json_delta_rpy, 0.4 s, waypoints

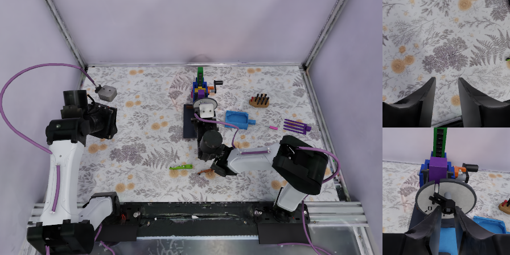R 321 -33 223, 100 0 8, -1 -99 13, 18. L 240 292 236, 63 -22 -74, -33 -94 0, 30. Camera -192 20 958, 51 0 -86, -1 -100 0

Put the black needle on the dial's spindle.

{"right": {"position": {"x": 3.2, "y": 0.3, "z": -0.2}, "rotation": {"roll": -0.2, "pitch": 0.1, "yaw": 0.1}, "grip": 0.07}, "left": {"position": {"x": 0.0, "y": 0.1, "z": 0.0}, "rotation": {"roll": 0.1, "pitch": 0.0, "yaw": 0.0}}}
